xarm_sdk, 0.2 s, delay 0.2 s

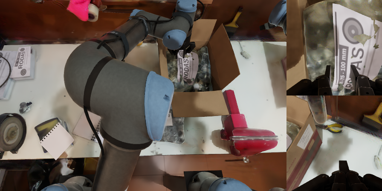R 678 -583 366, 48 22 -85, 42 -91 0, 0. L 643 -220 212, 4 -15 -99, -1 -99 15, 33. Camera 82 6 890, 44 -3 -90, -3 -100 2
right.set_servo_cartesian([677.6, -582.6, 366.4, -179.8, -32.0, 24.5])
right.set_gripper_position(0)
left.set_servo_cartesian([642.5, -219.8, 211.8, 171.6, -2.6, -0.1])
left.set_gripper_position(316)

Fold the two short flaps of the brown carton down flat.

right.set_servo_cartesian([677.6, -582.5, 366.6, -179.9, -32.1, 24.6])
right.set_gripper_position(1)
left.set_servo_cartesian([643.3, -220.2, 225.1, 171.6, -2.7, -0.1])
left.set_gripper_position(312)
